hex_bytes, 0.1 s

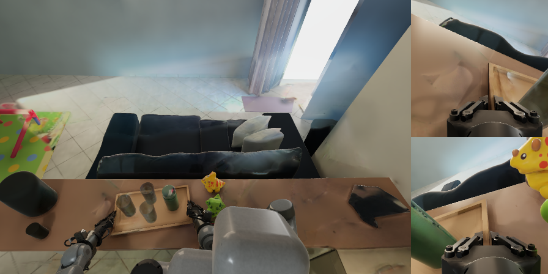R -64 1083 454, -36 54 76, 91 40 14, 13. L -469 1081 388, 8 53 85, 91 -39 16, 12. Camera 1104, 2 75 66, 100 -3 0

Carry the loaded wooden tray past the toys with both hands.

7F280880B800800800FFF7ED7FB809800800800FFF
